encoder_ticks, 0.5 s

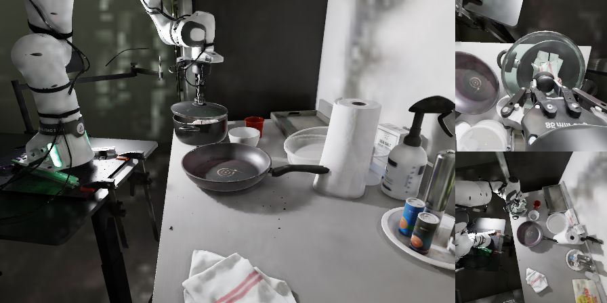R joints 24 18 28 -124 -8 135 39, 327 432 185, -10 -3 -99, -32 95 1, 46. Camera 671 -777 503, -17 90 -41, 98 18 -1
2323,2256,2364,635,1957,3584,2488,46

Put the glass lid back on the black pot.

2357,2278,2360,673,1935,3569,2534,6
